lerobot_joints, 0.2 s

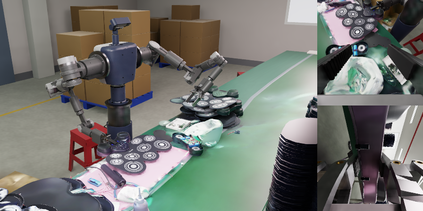R joints -162 113 86 -101 164 57 87, 197 -269 16, 99 -10 -6, 6 0 100, 28. L joints -148 -78 133 -75 -91 101 69, 479 137 222, -38 -59 -71, -84 54 0, 73. Camera 1333 -1481 873, -53 78 -34, 83 56 0
{"right_j1.pos": -162.3, "right_j2.pos": 112.8, "right_j3.pos": 86.0, "right_j4.pos": -100.9, "right_j5.pos": 163.7, "right_j6.pos": 57.4, "right_j7.pos": 87.0, "right_grip.pos": 38, "left_j1.pos": -147.6, "left_j2.pos": -77.8, "left_j3.pos": 132.9, "left_j4.pos": -75.1, "left_j5.pos": -91.1, "left_j6.pos": 101.4, "left_j7.pos": 68.8, "left_grip.pos": 98}

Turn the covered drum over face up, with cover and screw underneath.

{"right_j1.pos": -162.3, "right_j2.pos": 112.8, "right_j3.pos": 86.1, "right_j4.pos": -100.8, "right_j5.pos": 163.6, "right_j6.pos": 57.0, "right_j7.pos": 87.1, "right_grip.pos": 0, "left_j1.pos": -147.6, "left_j2.pos": -77.8, "left_j3.pos": 132.9, "left_j4.pos": -75.1, "left_j5.pos": -91.1, "left_j6.pos": 101.4, "left_j7.pos": 68.8, "left_grip.pos": 100}
